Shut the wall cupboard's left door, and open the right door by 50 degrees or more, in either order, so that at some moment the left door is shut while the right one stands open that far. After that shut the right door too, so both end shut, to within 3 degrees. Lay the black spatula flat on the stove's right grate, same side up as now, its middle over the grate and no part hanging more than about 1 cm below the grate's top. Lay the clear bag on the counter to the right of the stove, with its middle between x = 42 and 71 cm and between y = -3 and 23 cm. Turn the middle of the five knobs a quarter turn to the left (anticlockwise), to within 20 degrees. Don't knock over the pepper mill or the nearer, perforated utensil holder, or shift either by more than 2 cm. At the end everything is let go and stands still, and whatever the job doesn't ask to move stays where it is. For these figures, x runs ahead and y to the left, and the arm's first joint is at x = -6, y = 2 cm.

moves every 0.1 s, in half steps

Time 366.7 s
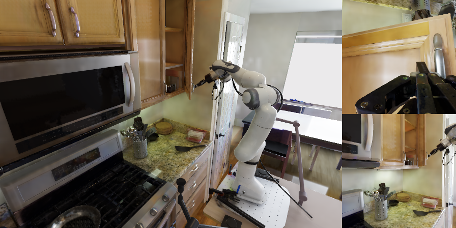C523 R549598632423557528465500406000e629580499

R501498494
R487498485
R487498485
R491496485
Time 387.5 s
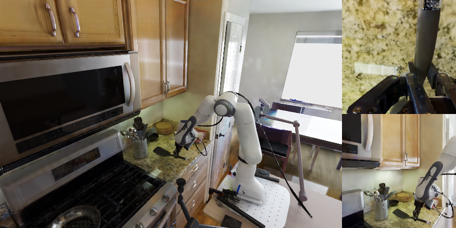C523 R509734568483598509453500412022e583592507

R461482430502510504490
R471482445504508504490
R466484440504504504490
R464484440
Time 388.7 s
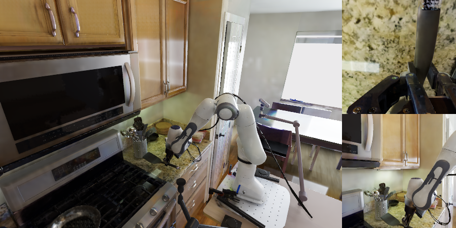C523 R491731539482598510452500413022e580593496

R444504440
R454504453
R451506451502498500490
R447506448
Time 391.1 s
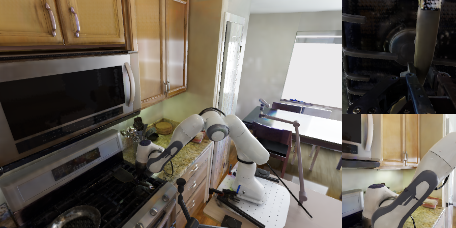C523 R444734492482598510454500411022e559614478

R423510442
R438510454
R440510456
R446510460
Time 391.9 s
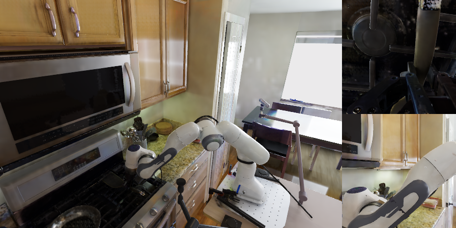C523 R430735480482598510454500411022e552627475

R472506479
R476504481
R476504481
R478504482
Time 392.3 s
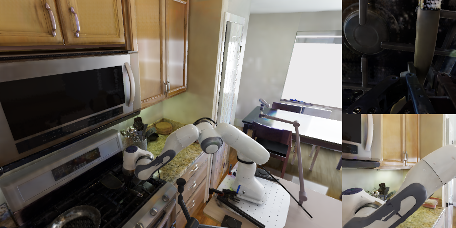C523 R427735478482598510454500411022e551630475

R478504482
R480504484
R485504488
R489504491
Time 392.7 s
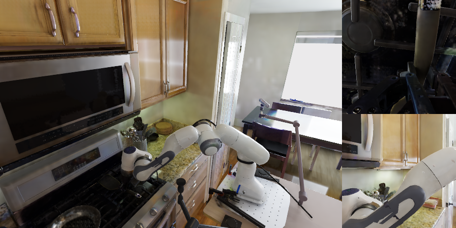C523 R425735476482598510454501411022e550633474

R493504493
R494502495
R494502495
R496502498
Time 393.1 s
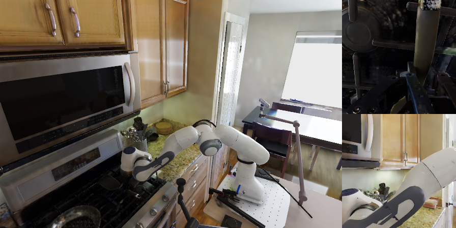C523 R425736476482598510453501411022e550633474

R496502498
hold
hold
hold
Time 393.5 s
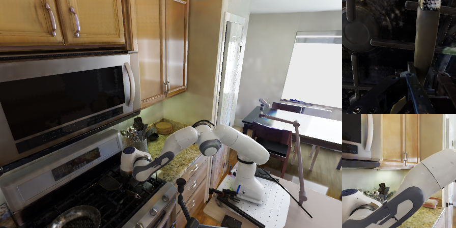C523 R424736476482598510453500412022e549634475

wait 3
R502508498
R502516498
R502524498
R502530498
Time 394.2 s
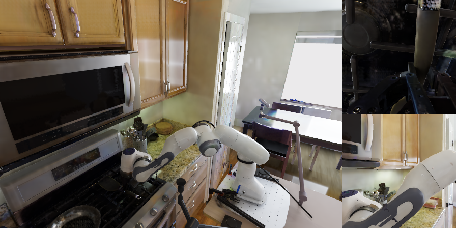C523 R425738475483598510453500412022e549635475

R500530500
R496528500
R492518499500500504521
R490510499500500504521
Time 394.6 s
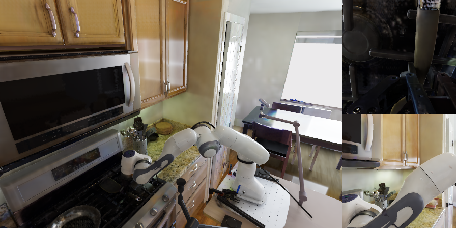C523 R426741475484598510453501412025e549637475

R490504499500500504521
R492504499500500504515
R494504499
R494506501
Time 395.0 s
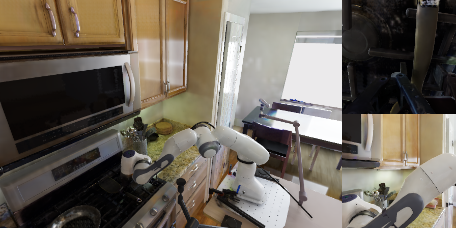C523 R425741475483598510453501412043e549637475

R494506501
R496504500
hold
hold
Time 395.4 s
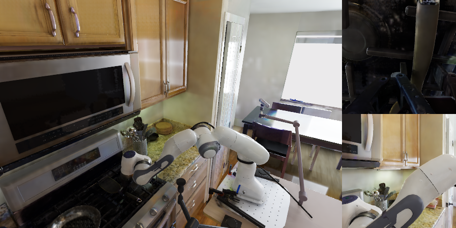C523 R425742475482598510453500412043e548637475

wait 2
R504480498
R508462497
R518440482500502502500
R531420469
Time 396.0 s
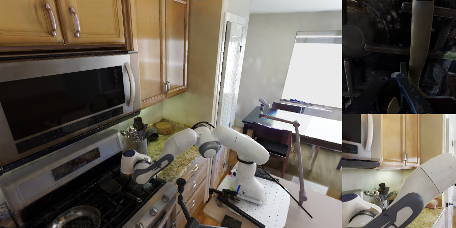C523 R423739474480598510453499412043e549636474

R550432445498506504500
R568454426497508506500
R576476423497508508500
R582492424497508508500
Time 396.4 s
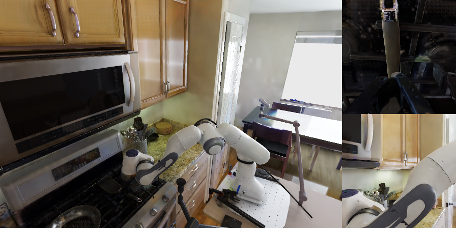C523 R427733462475597508450494413043e553628470

R583496430499508508500
R578494442499508508500
R578492444499510510500
R578490444499510510500
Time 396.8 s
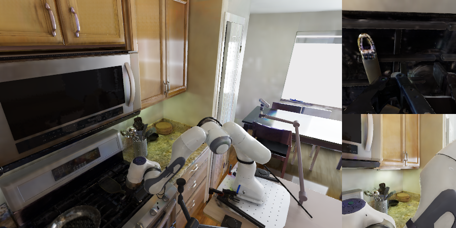C523 R434735449469595507448489415043e559623463

R575490451499510510500
R577492452501510510500
R577494452501510512500
R570492461501508510500
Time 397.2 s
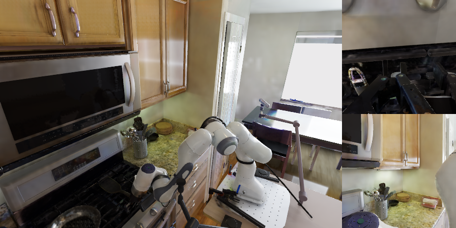C523 R441736438463593507445484418043e564620456

R566492466501508508500
R559490478501508508500
R552488485501508508500
R547488493501506506500
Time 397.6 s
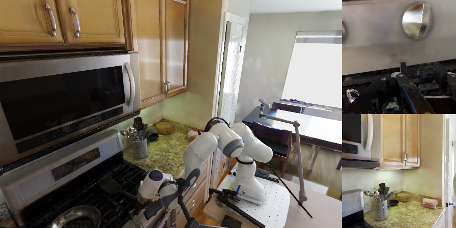C523 R447738431459591508444481420043e568619450

R543488496502506504500
R534484505
R529484507
R527484509502504502500
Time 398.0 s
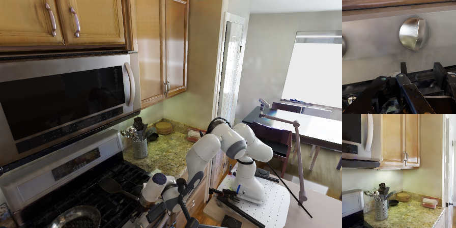C523 R450738428457590508443480420043e571619448

R527484507
R530486505502504504500
R530486503
R527486507
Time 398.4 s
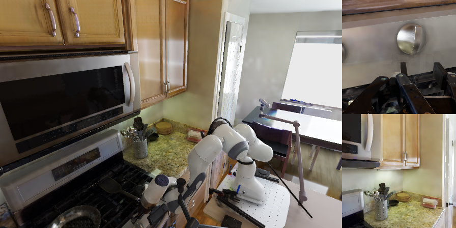C523 R452738426456589508442479421043e572619446

R523486512
R518486518
R514484522
R514484522
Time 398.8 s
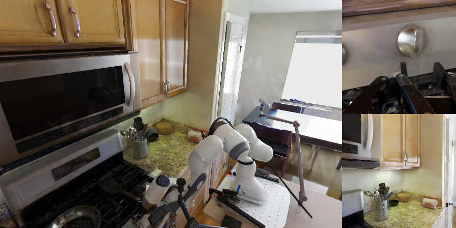C523 R452738426455589509442479421043e573618445

R515486516
R515488508
R512490501
R506494499
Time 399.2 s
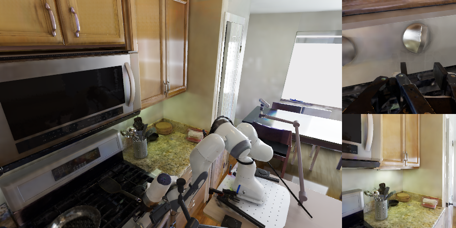C523 R454736428456589509442479421043e575616446

R502498500
hold
R496504502
R496504500
R496504500
R496504500
R496504500
R494504499
R494504499
R494504499
R499512488504502498500
R504520478506504497500
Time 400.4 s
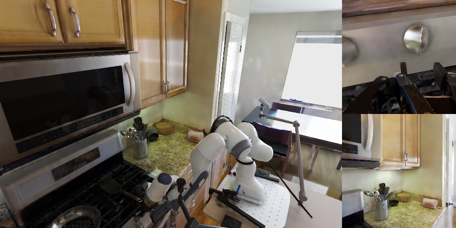C523 R455736428456589510441480422043e575616446

R510530465509504495500
R510538457513506493500
R504542462511504495500
R495544473510504497500
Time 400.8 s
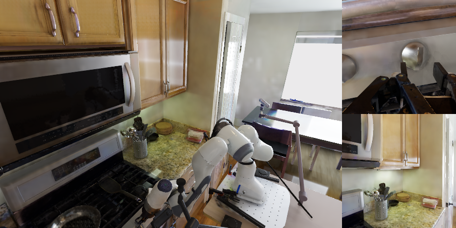C523 R458741422459590513439484422043e576619442

R487542489508502499500
R484538500506502499500
R484526502504502498460
R486516501502502498460
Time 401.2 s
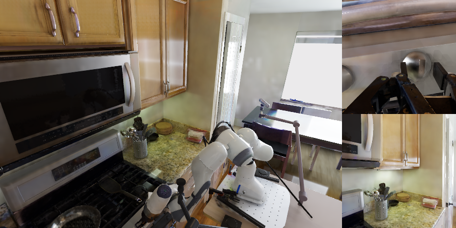C523 R458746422460590516439486422036e575623440

R488508499502502498460
R486506497500502500470
R486506497500502500471
R486506497500502500471
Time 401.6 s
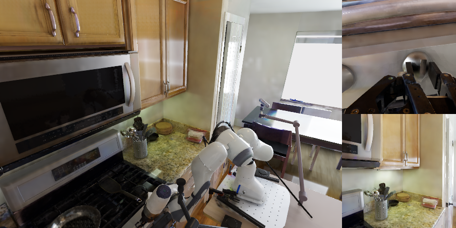C523 R458746422460590516439487422029e575623440

R486506497
R486506497
R486506497
R486506497
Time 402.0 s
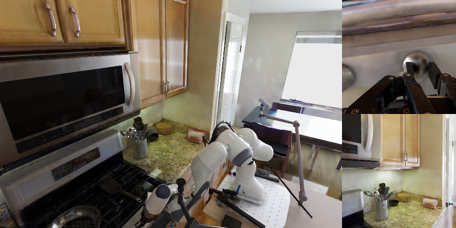C523 R458746422461591517438488422029e575623440

R486508497508478499490
R486506497519456496490
R486506497535418488490
R486508497544392482490
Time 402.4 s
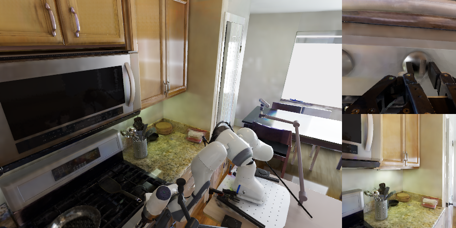C523 R458745422461590519458501409028e574623441

R486508495551374477490
R484508494553368475490
R485508492553364475490
R485508492553364475490
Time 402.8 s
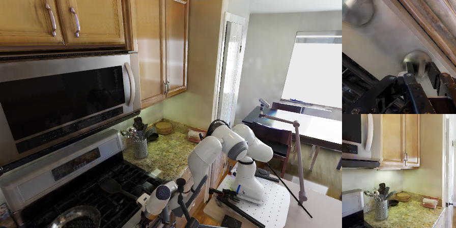C523 R458745423461590519523530407027e571620447

R485510490548374479490
R483510490544386482490
R483510488527422489522
R483512488515454495522
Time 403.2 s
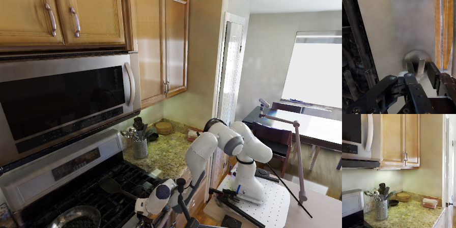C523 R458745423461590519566541438029e568619452

R483512488506474499522
R487512487502484500516
R497510486500488500500
R504504484498490500500
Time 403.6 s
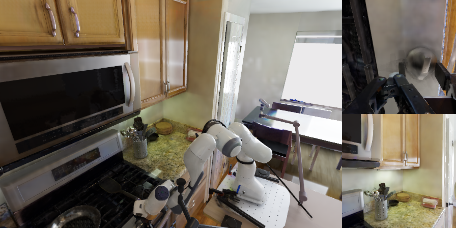C523 R456747422460590518570543443048e566621452

R505500490498492498500
R504498496
R504496500
R504494500
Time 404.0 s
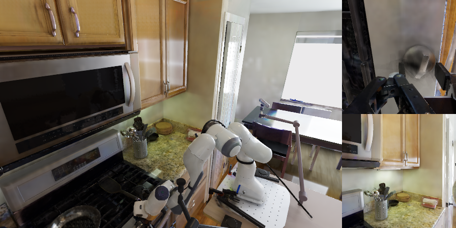C523 R456747421460590516572542445048e565621453

R504494500
R506494499
R508480497
R512464497
R505446511492500497500
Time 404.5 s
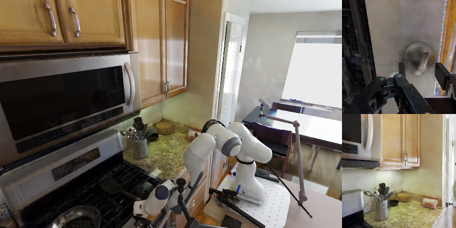C523 R455745420459590515572542445048e566620454

R501434526489500493500
R502438536485502490500
R506446543485504488500
R515466530489504489500
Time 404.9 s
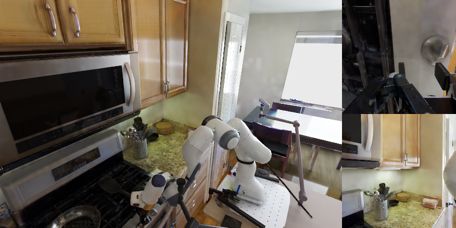C523 R451736424460591509573538443048e565616460

R525484515495504491500
R530498503497502492500
R532504497499502492500
R528504499499504494500
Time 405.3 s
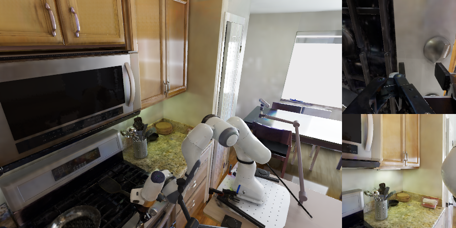C523 R452735425461592507574536443048e565614462

R526502505499504494500
R521498506501504494500
R516496506
R510494503
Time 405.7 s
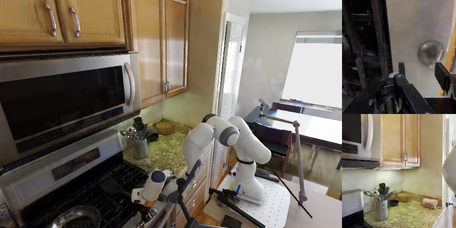C523 R454736425464593507574533441048e566613462

R504496500
hold
R498502502
R496504504
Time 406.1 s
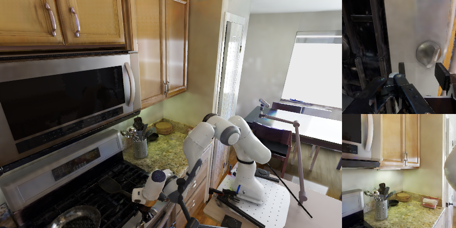C523 R455735425464593508574533441048e566612462

R496502502
R494502501
R496502500
R496502498
R496502498
R496502498
R496502498
R496502500
R500496518498504498500
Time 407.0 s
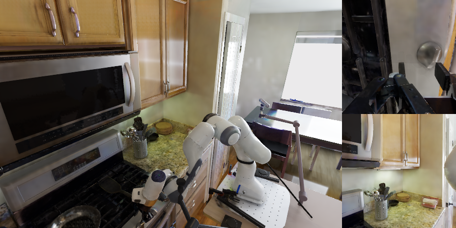C523 R455735426464593508574533441048e566612463

R504490539497510494500
R509482565497516490506
R515472586495522485506
R523464593493524485506
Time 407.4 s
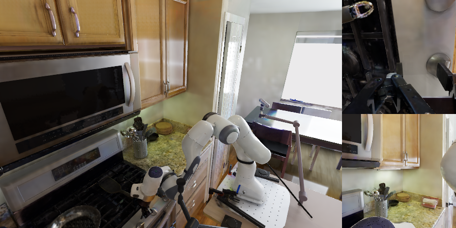C523 R455734435469595510569530434054e566611465

R531460594493524485505
R537460590491524485500
R541462589492524483500
R536470562493518487500
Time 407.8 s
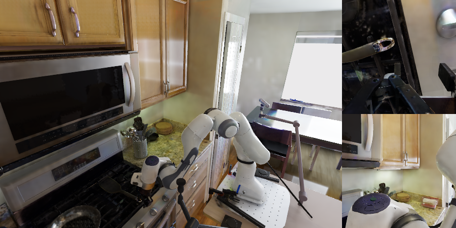C523 R457730449478597512562523425058e568606472

R538472562493518489500
R542476565493520491500
R547476575491524491500
R540478562492518495500
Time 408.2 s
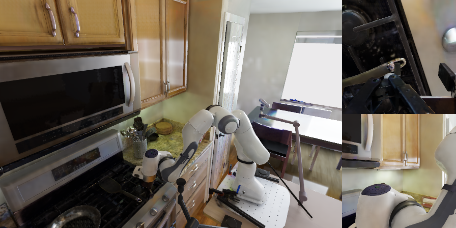C523 R461727459483598511555519418058e570603476

R544478567492520497506
R551478568492524499506
R557480576492528499506
R546480559494522501500
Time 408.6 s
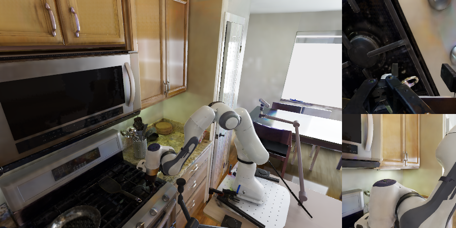C523 R466726470487599510546515413064e573599480

R546480563493524505500
R548482565491528507500
R553484574491532509500
R542484559493526507500
